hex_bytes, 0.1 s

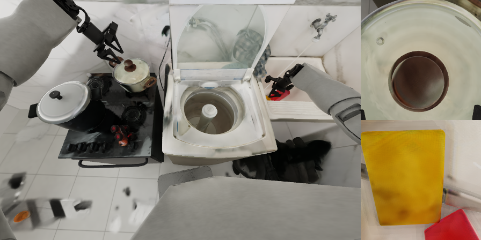R 677 681 543, 2 99 12, 50 -11 86, 89. L -296 388 522, 50 87 1, 1 1 -100, 75. Base. Head -12 66. Camera 555, 1 91 42, 100 -1 0

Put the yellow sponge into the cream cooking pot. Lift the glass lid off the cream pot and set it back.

8067E489280A80C80903780C7FB84A8008008002A5800800800800800
